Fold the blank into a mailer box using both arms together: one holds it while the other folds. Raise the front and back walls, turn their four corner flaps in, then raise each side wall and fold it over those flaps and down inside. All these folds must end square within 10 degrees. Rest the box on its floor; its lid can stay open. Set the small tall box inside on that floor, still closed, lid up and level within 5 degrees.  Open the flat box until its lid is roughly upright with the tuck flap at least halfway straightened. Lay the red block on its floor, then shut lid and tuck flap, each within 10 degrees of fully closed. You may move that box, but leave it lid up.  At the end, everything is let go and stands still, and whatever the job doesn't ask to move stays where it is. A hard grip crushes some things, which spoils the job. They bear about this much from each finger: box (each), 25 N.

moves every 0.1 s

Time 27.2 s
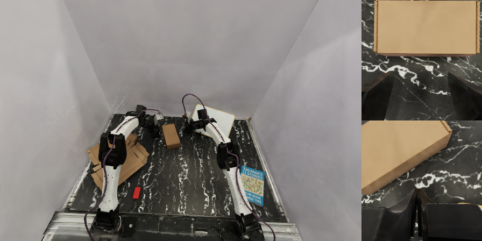C547 R512711415415546526531502595003 L475699405575562523528502404078

R491476495503496504500 L502507492497503495500
R493479496503497503500 L502507492497503495500
R497488498502498502500 L502508492497503495500
R500497500 L501507494497502497500
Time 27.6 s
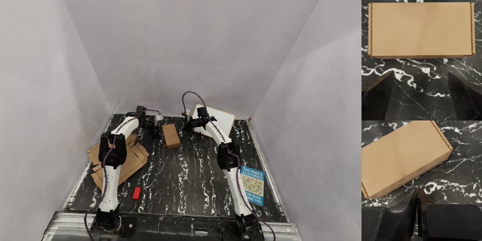C547 R509704414413542525527499596003 L476700403577560520525500403078

R502505500 L499504497
R502509501 L498501499
R502509501 L498498499
R502508501 L499498499
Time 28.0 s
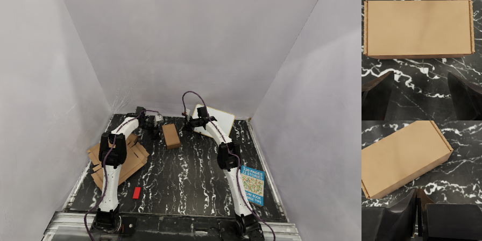C547 R509703414413542525527499596003 L476701403578559519525498403078

R502507501
R502507501
R502507501
R502507501
R502507501
R501507501
R501506500
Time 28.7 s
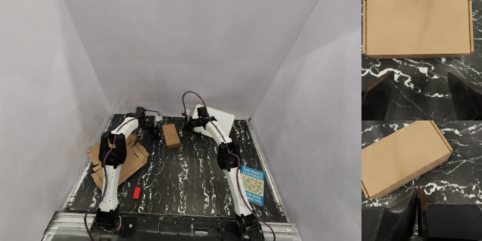C547 R509704414413542525527499596003 L476701402578560518525498403078

R501506500
R501506500 L500498501
R501506500 L500498501
R500505500 L500498501
R500503500 L500498501
L500498501
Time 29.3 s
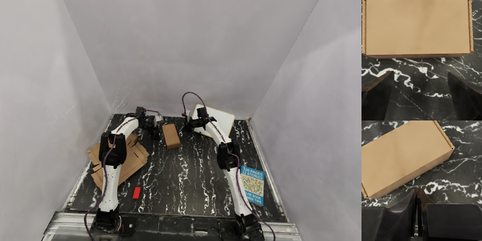C547 R509705414413542524527500596003 L476701402578560518525497403078

L500498501
L500498501
L499498501
L499498501
L499498501
L500498501
R499502502 L500500503501499500500
R497505503 L500502506502498500500
R495513505501499500500 L500509508502498499500
R493520506 L500516509502497499500
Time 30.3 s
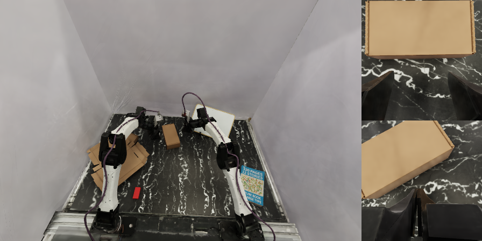C547 R509708415413543525527500596003 L476701403578559520525499403078

R490523503 L503523507
R488521500 L507527505
R488511500 L506523504499498500500
R484507498 L509520505
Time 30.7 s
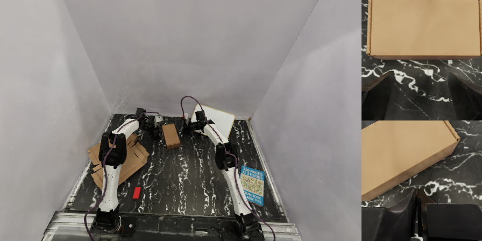C547 R508714415413543524527500596003 L476704405578558523527501404078

R482502497501499501500 L513520504
R482502497 L516521503497500500500
R483502496 L517520503496500500500
R485501497 L516518504
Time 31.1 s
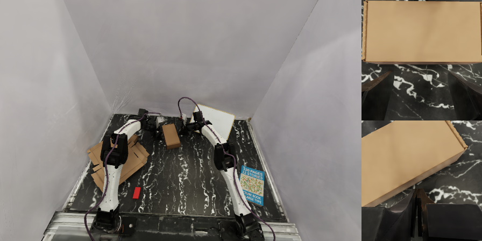C547 R504715414413543523526500597003 L479706405578559522527500404078

R486500498 L515513506
R487500498 L514510507
R488500498 L513510506
R489501497 L511511506
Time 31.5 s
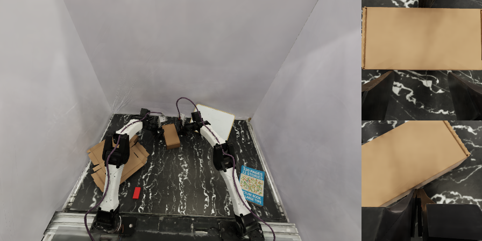C547 R501714414413543524526499597003 L482706405578559521527499404078

R491502497 L509512505
R493502497 L507512505
R493500497 L507512505
R493500497 L507512504
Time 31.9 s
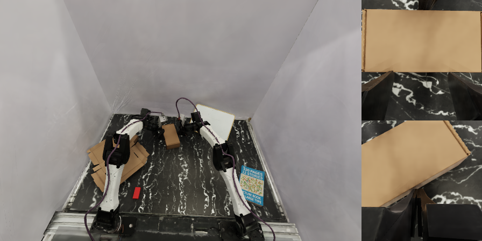C547 R501715414413543524527499596003 L482706406578559522528499404078

R493499497 L507512504
R493499497 L506512503
R493499496 L506511502
R493499495 L505511501
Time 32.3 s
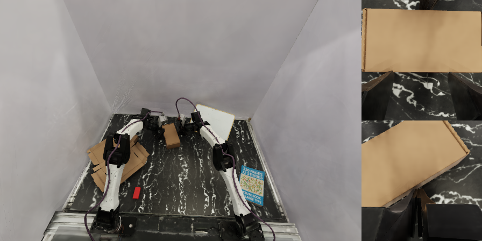C547 R501715415414544526528499596003 L482706407578559522529497404079

R493498495499497502500 L505511501
R493498494499497502500 L505510501
R493497494499497501500 L505510501
R494498495499497501500 L505510501
R494498495500497501500 L505510501
R494497495500497501500 L505510500
R494498495500497501500 L505510500
R495498495 L505510500
R495498495 L505510500
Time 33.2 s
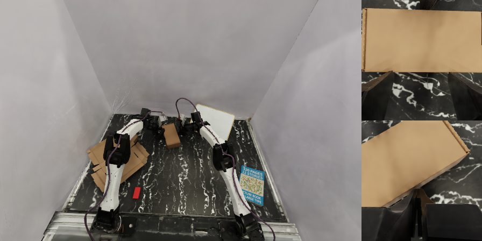C547 R501715415414544526528499596003 L482706407578559522529497404079

R495498495 L505510500
R495498496 L505510500
R495498496 L505510500
R496498496 L505510500
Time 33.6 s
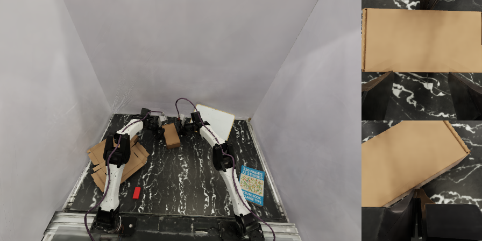C547 R501715415414544526528498596003 L482706407578559522529497404079

R496498496 L505510500
R496498496 L505510500
R496498496 L505510500
R496498496 L505510500
R496498497 L505510500
R496498497 L505510500
R497498497 L505510500
R497498497 L505510500
R497498497 L505510500
R497499497 L505510500
R497498497 L505510500
R497498497 L505510500
R497498497 L505510500
R497498497 L505510500
R497498497 L503510499502502501500
R497499497 L500510499502502501500
R497498497 L494511497502502501500
R497498497 L489511495
R497498497 L486512494
R497499497 L483514493
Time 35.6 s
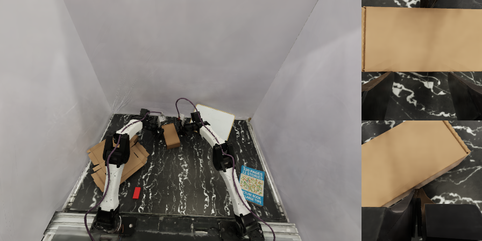C547 R501715414413543525527498596002 L481707407579558522529497404079

R498500498 L486513493501501502500
R504502503 L492505497502502501500
R510503508500505498500 L501499500504502500500
R512503509500505498500 L505497501504502499500
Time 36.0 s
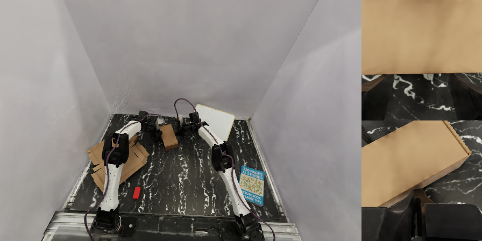C547 R497714412411541520522500598002 L478711405577561521530496405079

R511504509500505498500 L509497503504502499500
R511503509500505497500 L512496504503502499500
R511503508500505497500 L514496504504503499500
R510503508500505498500 L517495505504503499500
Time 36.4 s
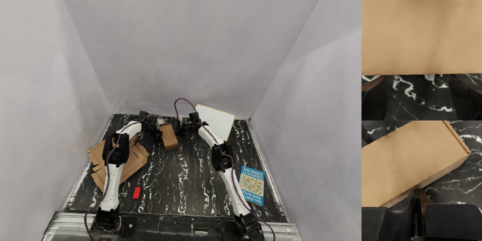C547 R497714412411541521523500597002 L478713405576561521530496405079

R510503507500504498500 L519492505504503498500
R508501507501503498500 L520490505504503497500
R505497507502502499500 L519489504504503497500
R503497505 L518488503503503497500
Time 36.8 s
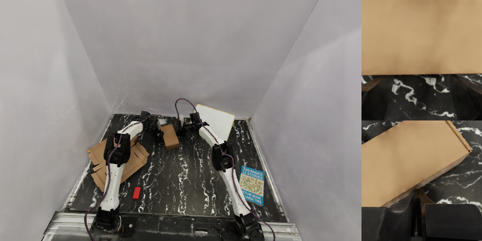C547 R499716412412542522525501597002 L479713406575562522530497405079

R502497504 L517488503503503497500
R502496504 L516488502503503496500
R500496502 L514487501503503496500
R499496502 L514488500503503496500
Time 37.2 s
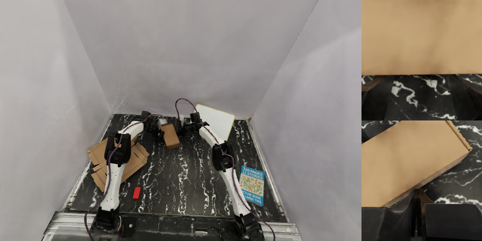C547 R500716413413543523526501597002 L480714407575562522530497405079

R499496501 L514487500503503496500
R499496501 L513488500503503496500
R498496501 L512488499502503496500
R497496500 L510489498502503497500
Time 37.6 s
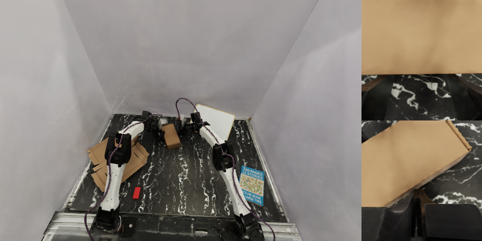C547 R501716413413543524527501596002 L481713407575562523530498405079

R496496499 L509490498502503497500
R495498499 L508490498501503497500
R495499499 L507491497501503497500
R495498498 L507491497501503497500
R495498498 L507491497501503497500
R496499499 L507492497501503497500
R496499499 L506492497501503497500
R496499498 L506492497501503498500
R496499499 L506492497501502498500
R496499499 L506492497501502497500
R496499499 L506492497501502497500
R496499499 L506492497501503498500
R496499499 L506492497501503498500
R496499499 L506492497501503498500
R496499499 L506492497500502497500
R496496498 L506489497500502498500
R496493496499499500500 L506485496499502498500
R496484496500499500500 L507475497501502498500
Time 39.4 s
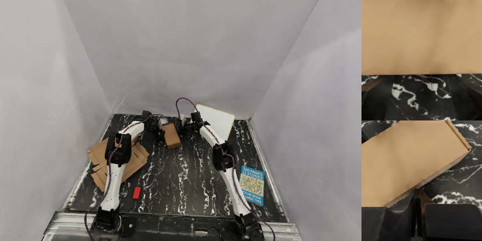C547 R501715414413543524527501596002 L481712408575562523530498405079

R495475496501498501500 L507466498502501497500
R495474491501497501500 L508465493502499497500
R495474485501495501500 L509464487502497497500
R496477476501493500500 L510472477501494497500
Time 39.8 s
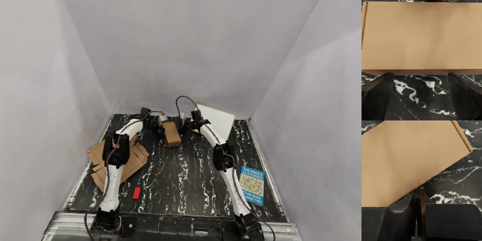C547 R502711413413544524526499596002 L482703406576559526532501405079

R495478468500491500500 L510486469500493498500
R495483463500489500500 L508498468499490499500
R493486461500488501500 L504502472500487500500
R492489458500486501500 L501506471500485501500
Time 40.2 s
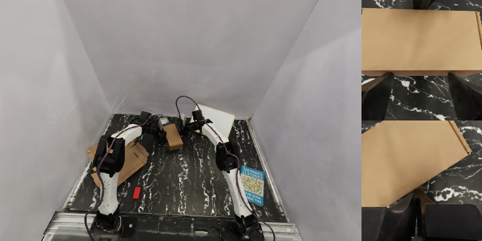C547 R504708406414547519521499598002 L486698394577556529536498407079

R491489454500485502500 L499507470500483502500
R491487451500484503500 L497507469501481503500
R491487447500483503500 L497506470502479503500
R489487457500485504500 L493504486503481503500
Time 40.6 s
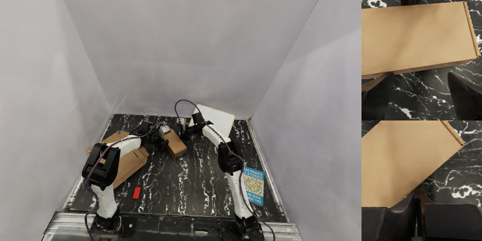C547 R505708396414550512512497599002 L490699377575558533544494411079

R489488455499485504500 L491504489504480503500
R489490449497484504500 L488504491506478503500
R489493445495484504500 L486506491507478504500
R490492442494483504500 L485503490507476505500
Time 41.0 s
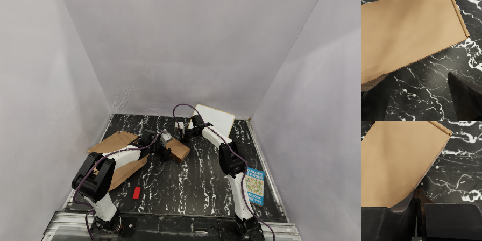C547 R504707389414551506503492600002 L493700364573559535550490414079

R493491441493484504500 L482500496509473505500
R495493438491484503500 L479500497510472505500
R497495434490484502500 L478501495510470505500
R498496434490484502500 L476501497510468505500
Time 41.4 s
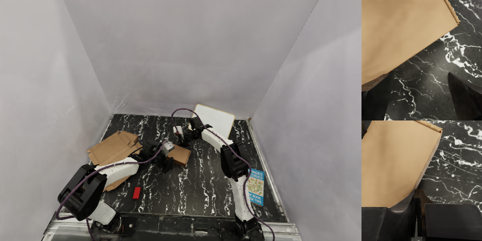C547 R502705380414551498490489599002 L496700349570559540556490418079

R502498436488485501500 L475501502510467506500
R504499435488486500500 L473501503511465506500
R506500435487487500500 L471501503511463506500
R509503440486489499500 L467502510511464506500
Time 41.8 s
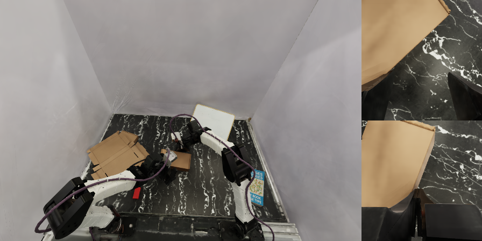C547 R500704368415551487478487597002 L500700335567559545562490422079

R510503440487489498500 L466501510511462506500
R512503440487489497500 L465502510511460507500
R514505446486492496500 L463504516510462508500
R514505443486491496500 L462505511510461508500
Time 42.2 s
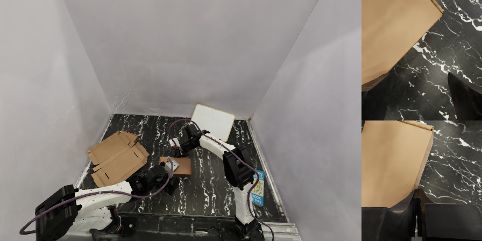C547 R498703358417552479468487594002 L503698325564558551568490427079

R515506444487491496500 L459507509509459509500
R517508450486493495500 L455509517510460510500
R517507447487493494500 L457509512510461510500
R517506448489493494500 L455510511510459511500
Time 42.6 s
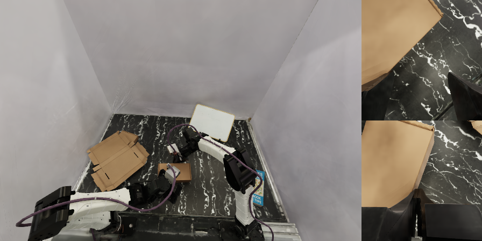C547 R497703348420552471459488590002 L505698316558559557575488435079

R520507453488495494500 L455510516511461512500
R519505451489493494500 L459506511513462511500
R520506456491494494500 L462502511514461510500
R522509467492497493500 L464500517514465510500
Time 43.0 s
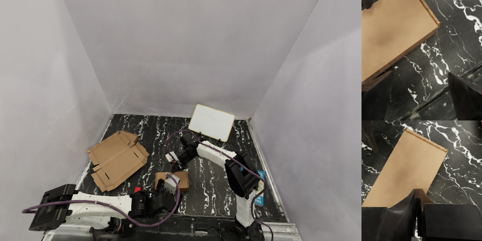C547 R496703334424551460450492586002 L505699306550561562583489445079

R522509469494497493500 L464502515514467511500
R521507472495497493500 L461502519516466511500
R521509470496496493500 L467501514517467511500
R520509469496496493500 L472499510518470510500
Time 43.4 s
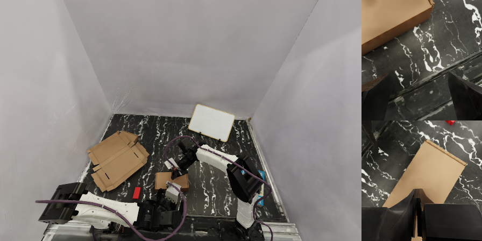C547 R496702327426551455444492583002 L506700299542564565588489454079

R520514475496497493500 L472502519519472509500
R521519481496499493500 L472504526521475508500
R521526490496501493500 L470508535522479508500
R521528496497502493500 L471507540523483508500
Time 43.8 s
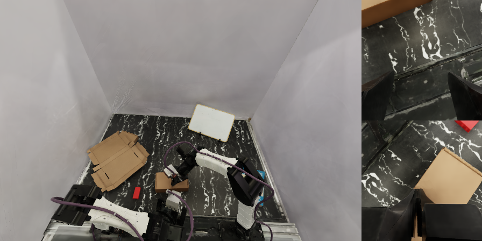C547 R497705319430551450439494579002 L505705292531567567594490466079

R518526502498503494500 L474505543523485507500
R517525504498503494500 L474504544524487508500
R518526503497504493500 L473506544524488509500
R519528502496504492500 L472506543524489509500
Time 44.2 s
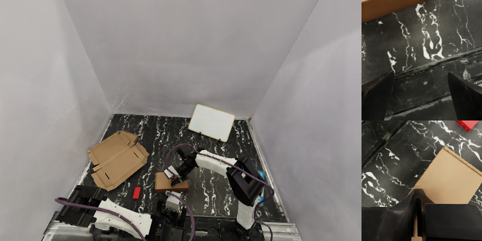C547 R497706319429551451439491579002 L505708292530567568594490469079

R520530501495504491500 L472505543524490509500
R520529501495504491500 L473502543524490509500
R520529501494504491500 L473501544524490509500
R521529500494504491500 L473501544524490509500
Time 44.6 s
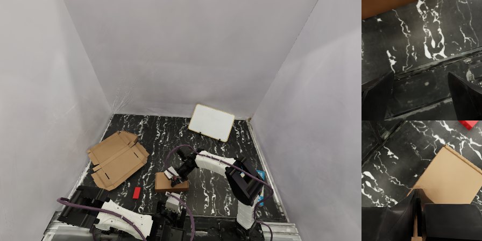C547 R496708319429551451439491579002 L505710292530567568594490469079

R521527501494504491500 L472499544524490509500
R521525500494504491500 L472498544524490509500
R521523500494504491500 L473496544524490509500
R521523500495504491500 L473496545524490509500
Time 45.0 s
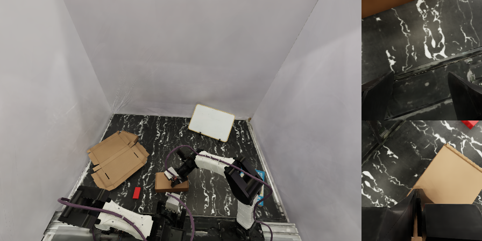C547 R496709319429551451439491579002 L505711292530567568594490469079

R521522501495504491500 L472496545524489509500
R521522501494504491500 L472496545524489510500
R520522500495503491500 L474494542523490509500
R518521500496503491500 L481488537521492506500
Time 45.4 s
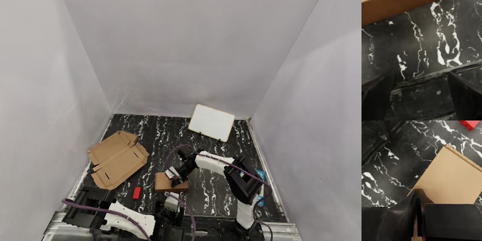C547 R497709319428548450439491579002 L501715296522565573596498472079

R518521500497503490500 L488483530519495502500
R517520499498502489500 L494482523516497500500
R517520498499502488500 L498483518514498499500
R517520498499502488500 L500485514512499499500
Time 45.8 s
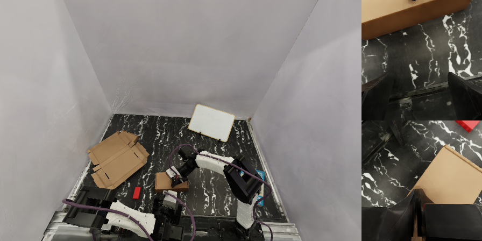C547 R497709319427546449439491579002 L499713300519559578597502475079

R517520498499503488500 L501486512510499498500
R517520498499502488500 L502489509508499498500
R517520499499502488500 L502491506506500498500
R517520499500502487500 L502494503503500499500
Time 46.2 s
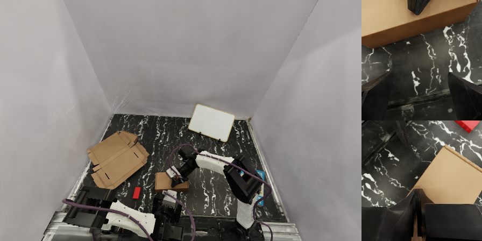C547 R497709319427545449439491579002 L499711303519553582597503476079

R517520499499502487500 L502496501
R517520499499502487500 L502498500
R517520499499502487500 L502499499
R517520499499503487500 L502500499
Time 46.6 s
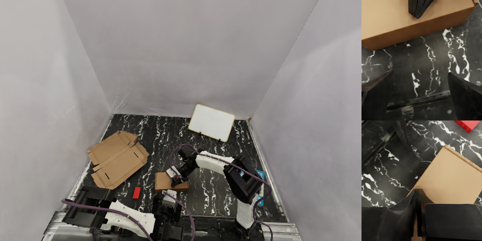C547 R497709319427545449439491579002 L499710303519552583597503476079

R517520499499503487500 L502500499
R516520499499502487500 L502500499
R516520499499502487500 L502500499
R517520499499502487500
R517520499500502487500
R517520499499502487500
R517520499499502487500 L502500499
R500500500500500500500 L500500500
L500500500
hold
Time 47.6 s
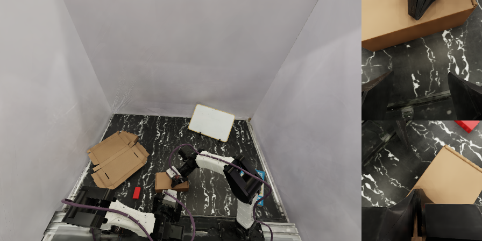C547 R497709319427545449439491579002 L499710303519552583597503476079

R501502500
R501502500
R501502500
R503498499 L496495499500500501500
R504494499499500497500 L491488499500500503500
R504487503499500497500 L489475498500500503500
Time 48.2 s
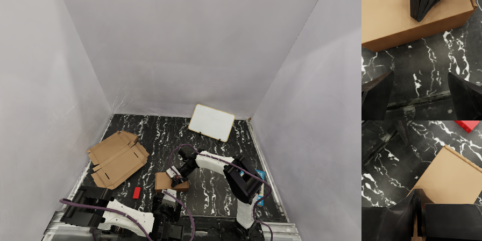C547 R497709319427546449439492579002 L498708304519552583597504476079

R504480507498501496500 L489463497
R503479508498501496500 L491469497
R499477519499502497500 L483470499498499502460
R496477527499503497500 L474473501497498502460
